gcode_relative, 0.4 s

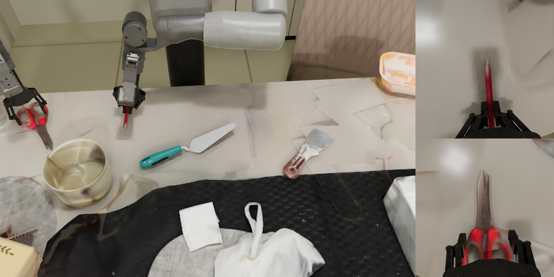R 262 -443 53, 28 18 -94, 55 -84 0, 64. L 242 -178 31, 17 -26 -95, -3 -97 26, 9. Camera 965 24 771, -63 3 -78, 6 100 -1

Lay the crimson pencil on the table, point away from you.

T1 G91 G1 X0.0 Y0.0 Z0.0 A0.0 B0.0 C0.0 S63.7
T2 G91 G1 X0.0 Y0.2 Z-8.3 A0.0 B0.0 C0.0 S2.7
